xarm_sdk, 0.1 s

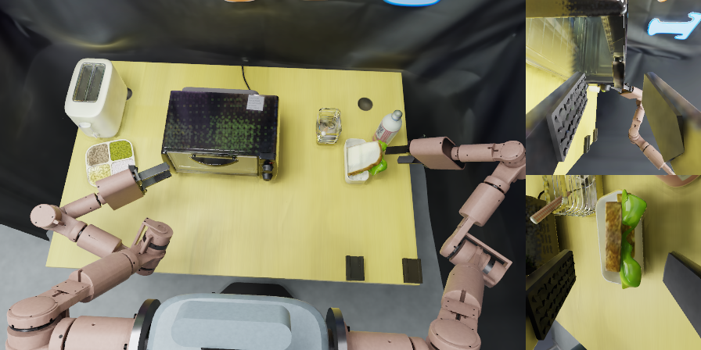R 565 -432 149, 25 64 -72, -8 -73 -68, 67. L 456 273 201, 52 -85 -10, 4 -9 100, 41. Camera 59 -40 1277, 35 2 -94, 5 -100 0
right.set_servo_cartesian([564.6, -432.3, 148.9, -136.9, -7.6, -13.2])
right.set_gripper_position(698)
left.set_servo_cartesian([455.7, 272.7, 200.6, 95.5, -0.6, 31.4])
left.set_gripper_position(422)

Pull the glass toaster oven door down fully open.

right.set_servo_cartesian([564.4, -432.2, 148.7, -136.9, -7.6, -13.2])
right.set_gripper_position(693)
left.set_servo_cartesian([470.6, 218.4, 202.2, 91.0, 0.2, 32.2])
left.set_gripper_position(415)
